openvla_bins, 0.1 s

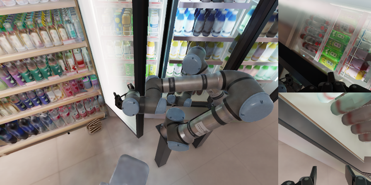R 413 99 1457, 47 14 87, 70 -66 -27, 50. L -31 -11 898, 2 -25 97, -40 -89 -22, 0. Camera 1166, 0 -69 -72

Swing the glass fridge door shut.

128 128 128 128 128 128 146 140 118 137 130 132 144 0
